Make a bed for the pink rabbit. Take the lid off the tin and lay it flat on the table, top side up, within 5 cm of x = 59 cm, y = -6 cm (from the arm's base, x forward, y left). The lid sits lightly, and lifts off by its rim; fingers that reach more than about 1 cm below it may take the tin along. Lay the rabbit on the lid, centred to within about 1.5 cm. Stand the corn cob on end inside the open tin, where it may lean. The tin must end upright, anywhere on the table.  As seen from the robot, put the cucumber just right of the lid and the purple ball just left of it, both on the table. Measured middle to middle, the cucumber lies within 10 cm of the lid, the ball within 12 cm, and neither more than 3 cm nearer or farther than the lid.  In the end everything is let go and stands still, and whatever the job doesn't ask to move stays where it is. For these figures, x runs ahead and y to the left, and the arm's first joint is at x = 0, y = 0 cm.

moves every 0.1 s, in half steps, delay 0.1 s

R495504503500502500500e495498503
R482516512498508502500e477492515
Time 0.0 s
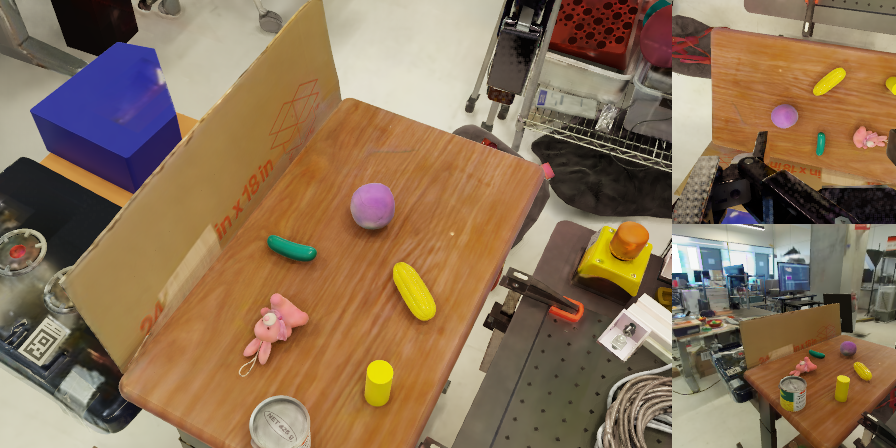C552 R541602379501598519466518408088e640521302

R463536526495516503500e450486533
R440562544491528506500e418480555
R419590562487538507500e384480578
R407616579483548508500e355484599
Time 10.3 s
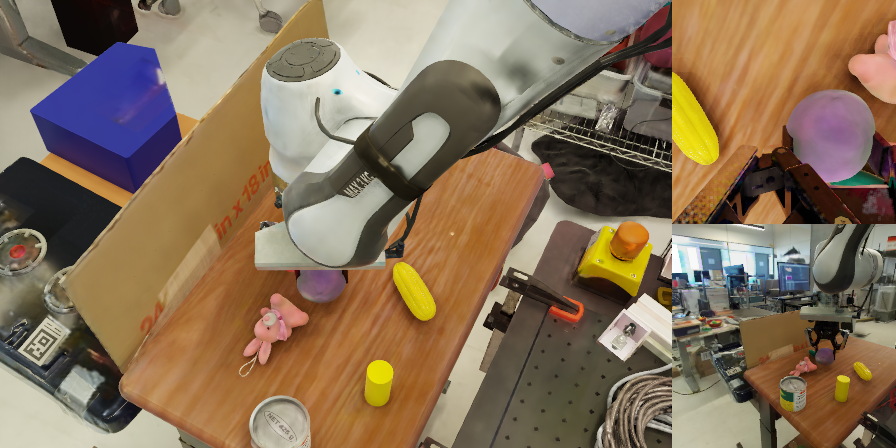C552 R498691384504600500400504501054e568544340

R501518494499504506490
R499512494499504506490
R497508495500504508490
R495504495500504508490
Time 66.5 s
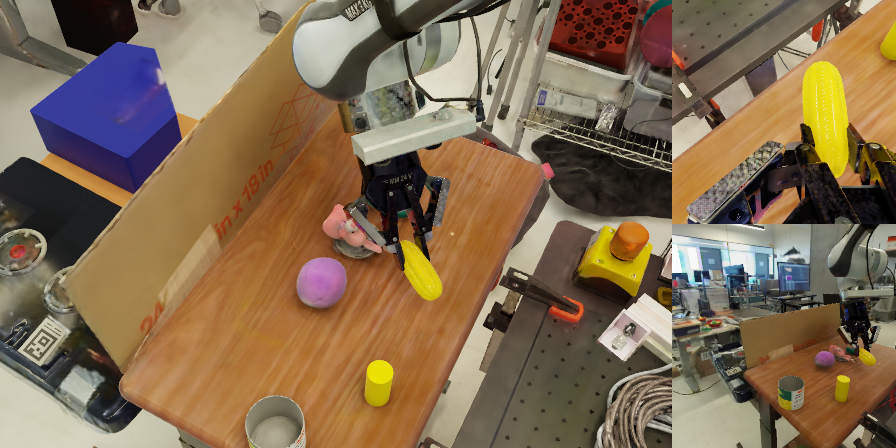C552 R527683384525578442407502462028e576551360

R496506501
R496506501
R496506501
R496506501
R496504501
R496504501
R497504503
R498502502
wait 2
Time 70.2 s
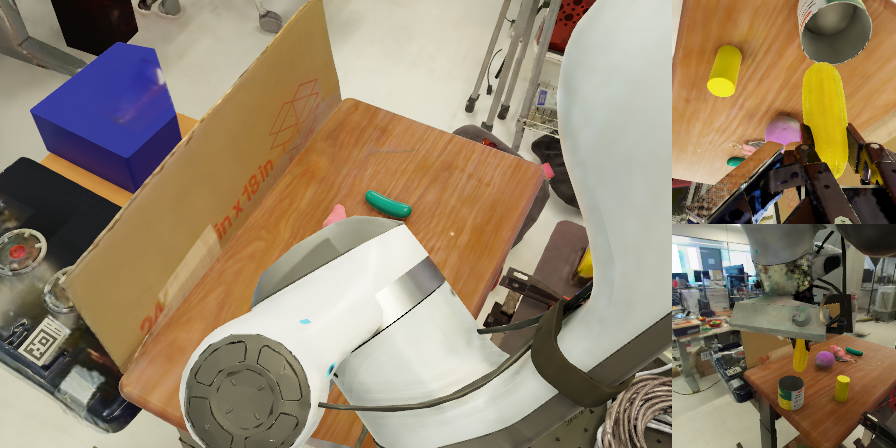C552 R489664341500585553400500499028e580530313

R486514485514502499490
R488514482512502499490
R490514482512500497490
R490512482510500498490
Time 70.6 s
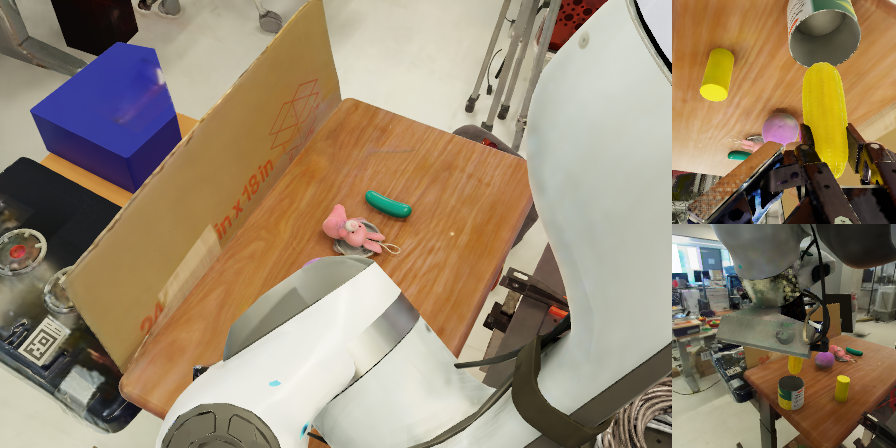C552 R487665339501581559400500502028e576533310

R490512482510500498490
R493512485508500498490
R498510490
R501508494
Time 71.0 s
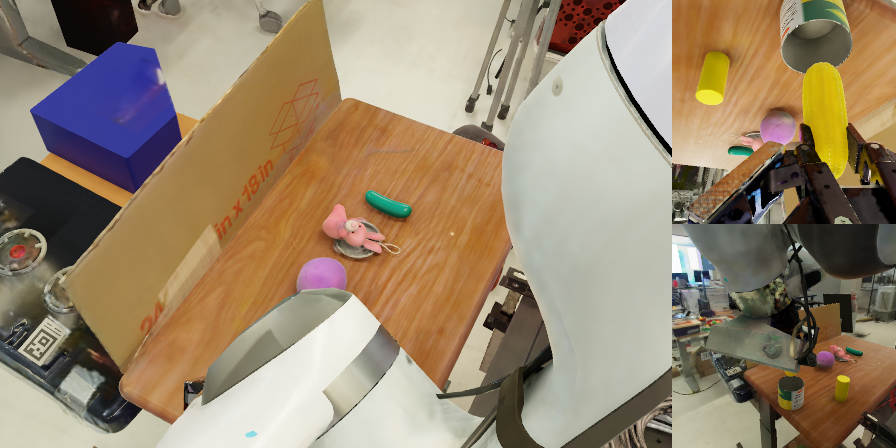C552 R485666337502578563400499504028e573535308

R503506495
R503504495
R505504495
R505504495
R505504497
R503502497
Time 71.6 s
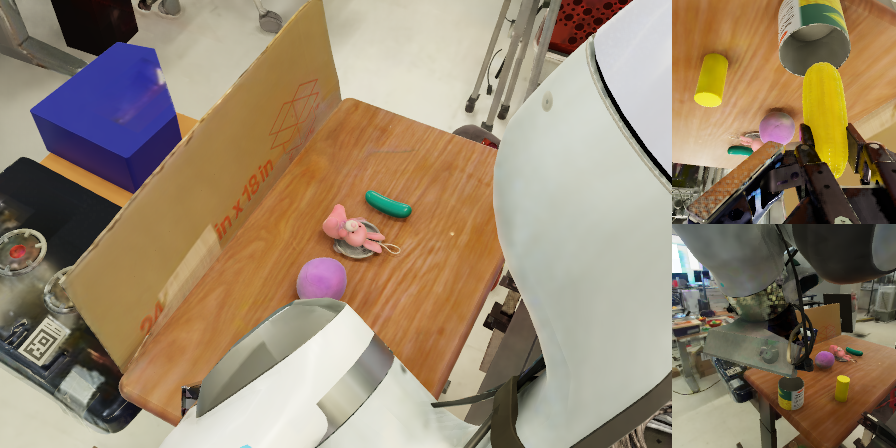C552 R485666337502577563400500503028e572535307

R504502499
hold
hold
hold
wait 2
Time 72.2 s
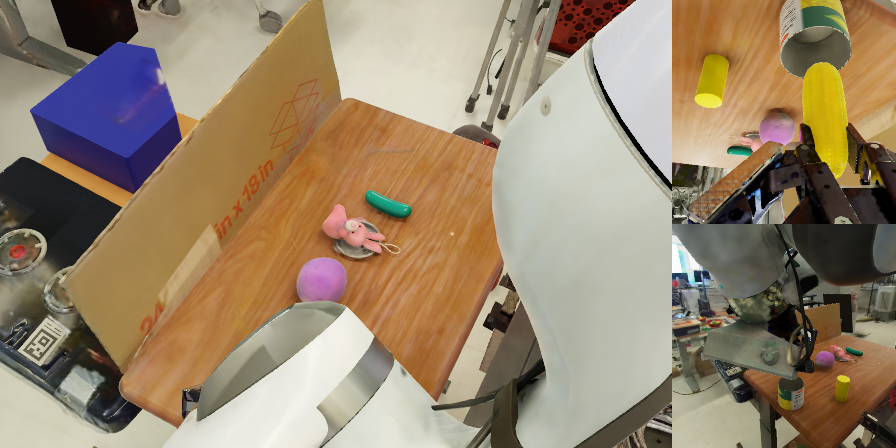C552 R485667337502577563400500503028e572536307

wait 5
R498522502
R495542507
R493544508
R491554504
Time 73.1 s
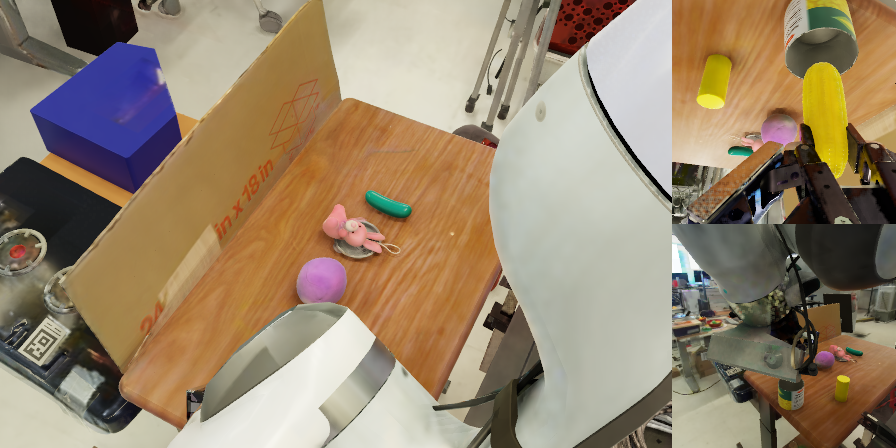C552 R486669338503577563400502502028e571537307

R488554501
R485550497
R483546496
R479538496499502506490
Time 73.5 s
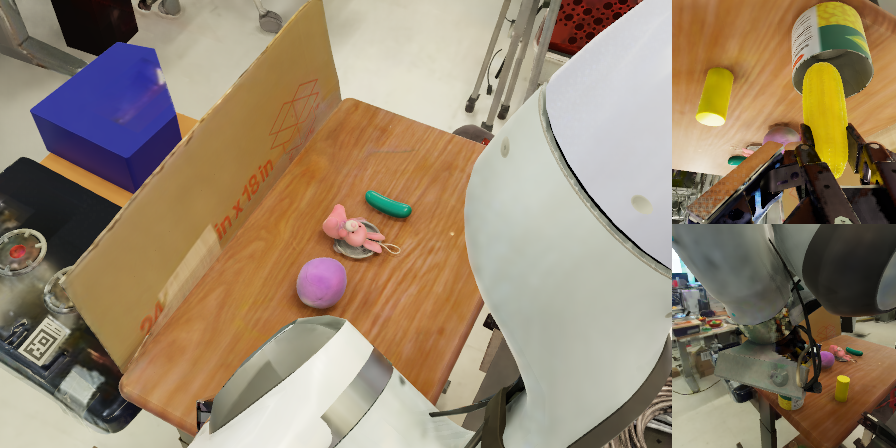C552 R487675338503577563400503502028e568539307

R477530497499502506490
R479528496499502506490
R481526498499502506490
R485528497499502506490
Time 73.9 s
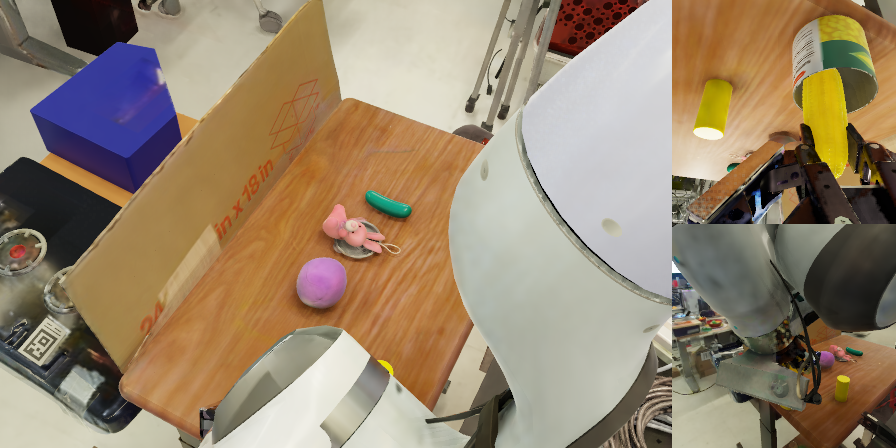C552 R487679338503578563400503502028e566541307

R485528497499502506490
R485522497499502506490
R485518497
R483512496
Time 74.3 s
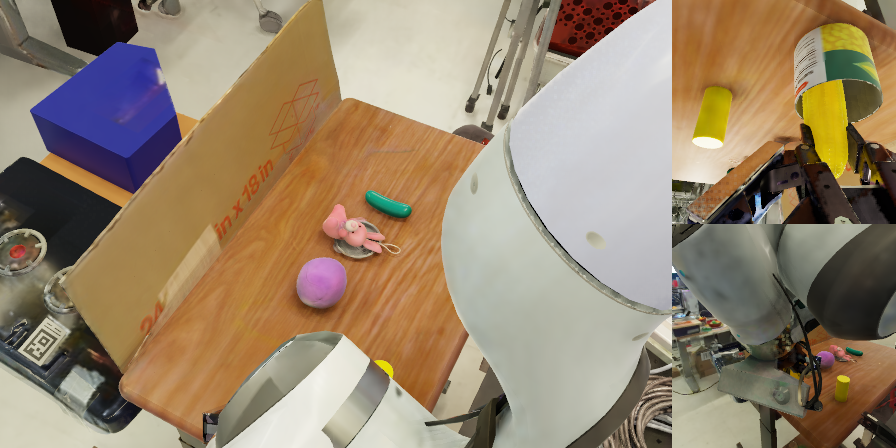C552 R488681338503578563400503502028e565541306

R483510496
R483510497499502504527
R483510497499502504527
R485510499501502504527
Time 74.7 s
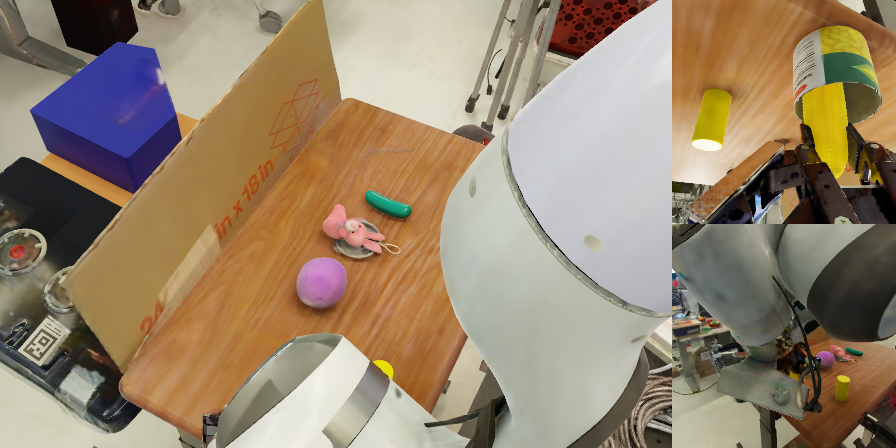C552 R487681337503578563400502502032e565542306

R489508498501502504518
R494506499500502502509
R496504499
hold
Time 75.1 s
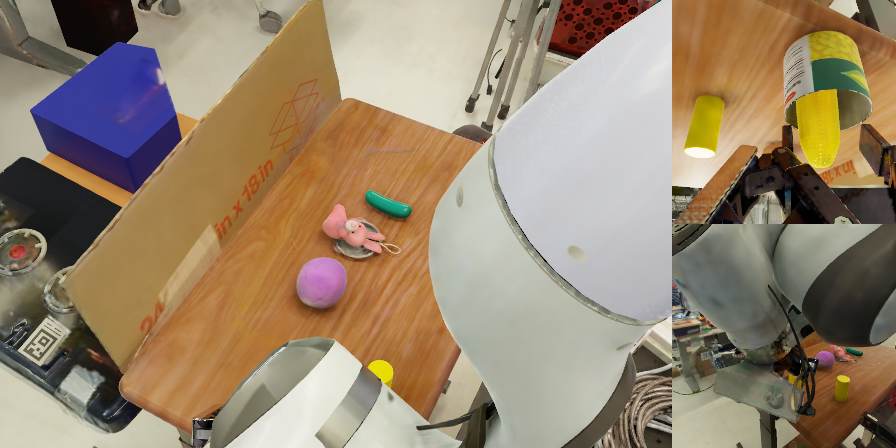C552 R486682337502578563400500503055e564543306

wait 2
R504498499
R504498499
R504498499
R504498499
R504498499
R504498499
R504498499
R504498499
R504498499
R504498499
R504498499
R504498499
R504498501
R504498501
R504498501
R504498501
R503468487
R503440475
R505412464
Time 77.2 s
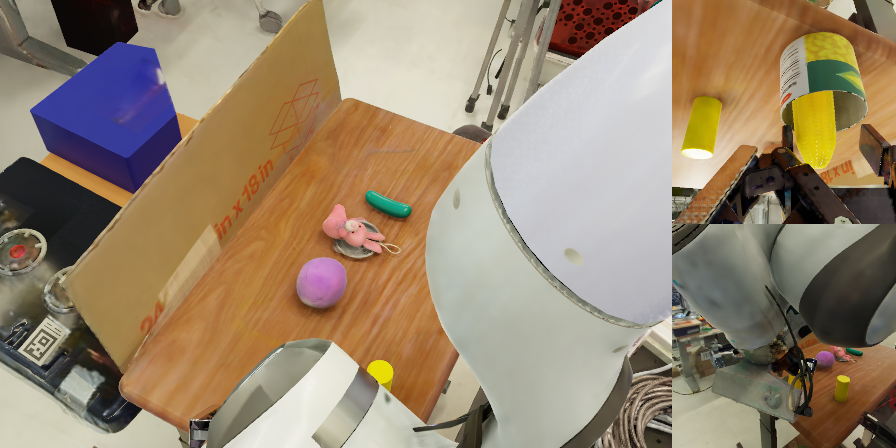C552 R485682337502578563400500503055e564543306

R507396456
R509392455
R513394456
R514426470
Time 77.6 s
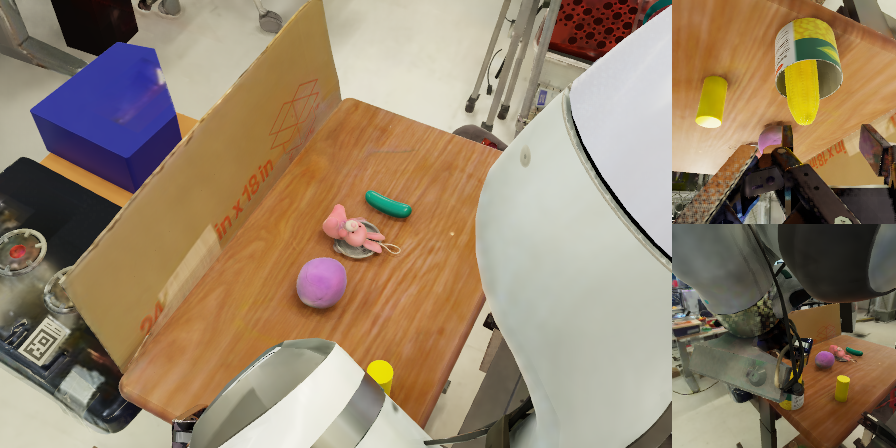C552 R484668330501577563400498504055e571537305

R513458485
R512484497
R511498502
R509500502
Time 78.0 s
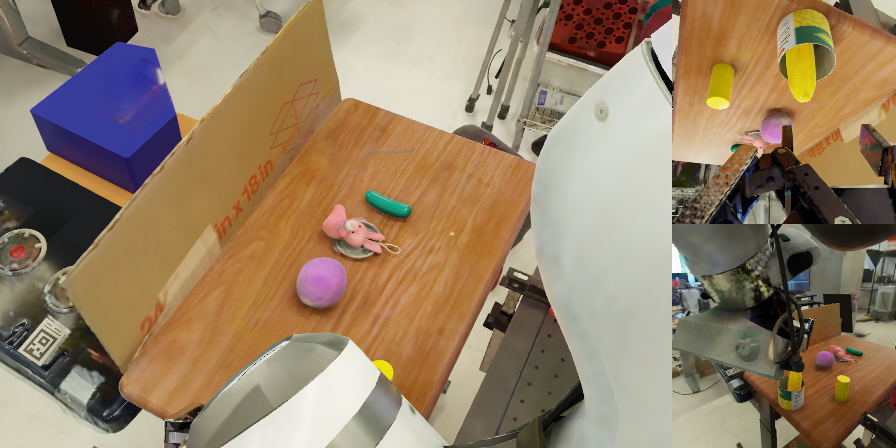C552 R485661327501577563400498504054e575534305

R506498501
R502496502
R500496500
R500496500
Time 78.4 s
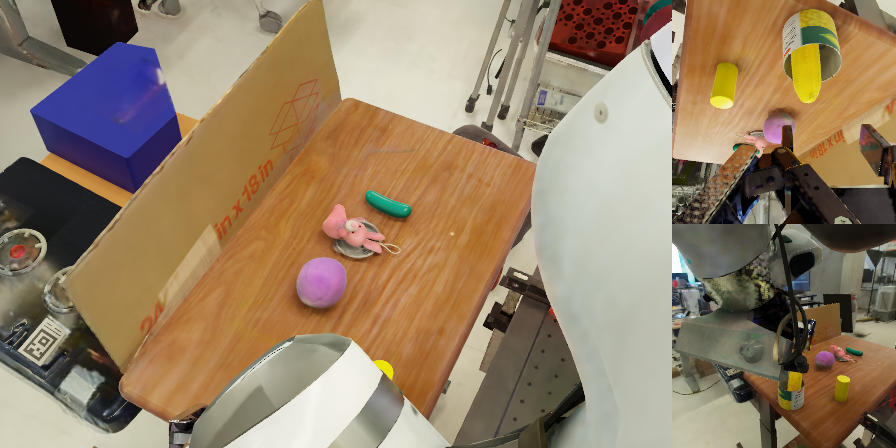C552 R486661328502577563400500503054e575534305

hold
hold
hold
hold
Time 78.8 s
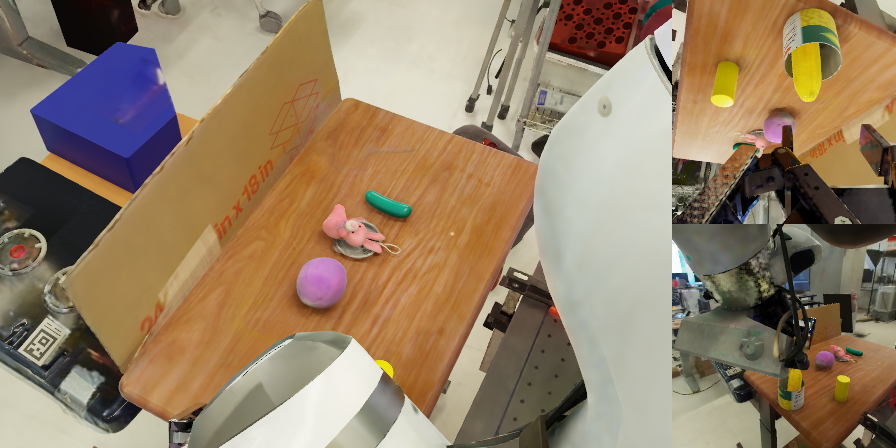C552 R486661328502578563400500503054e576533305

hold
hold
hold
hold
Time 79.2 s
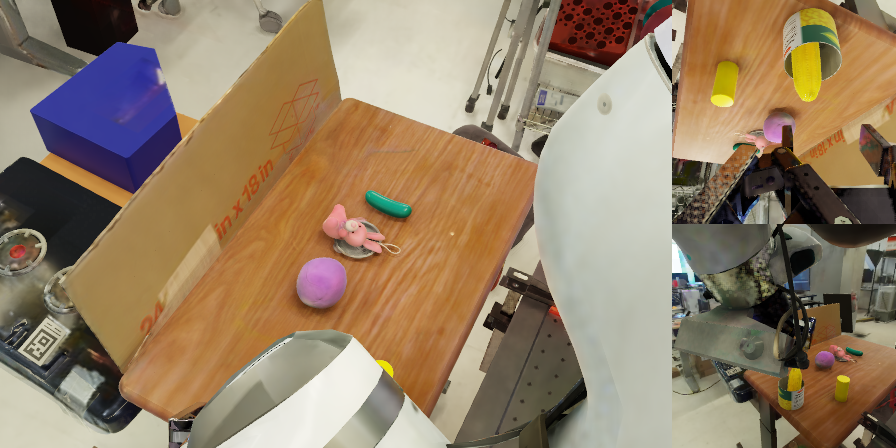C552 R486660328502578563400500503054e576533305

hold
hold
hold
hold
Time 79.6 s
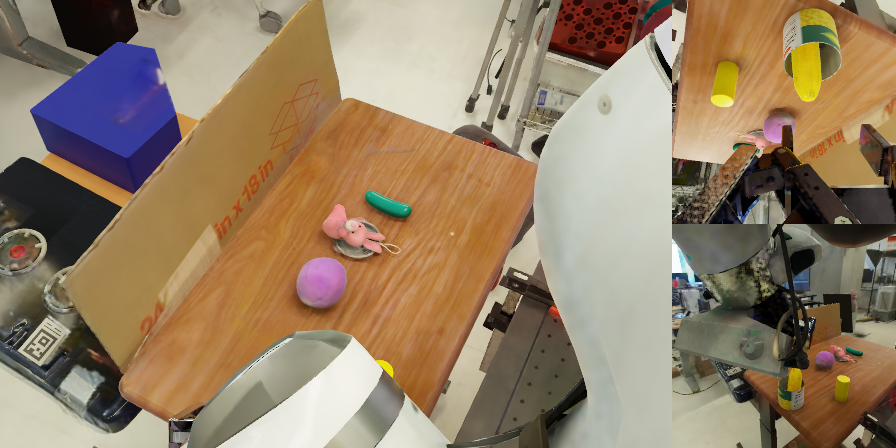C552 R486660328502578563400500503054e576533305

hold
hold
hold
hold
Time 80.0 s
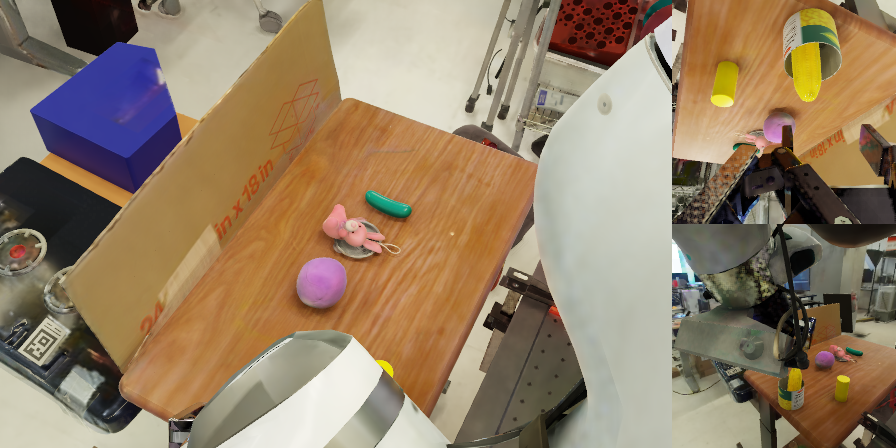C552 R486660328502578563400500503054e576533305

done
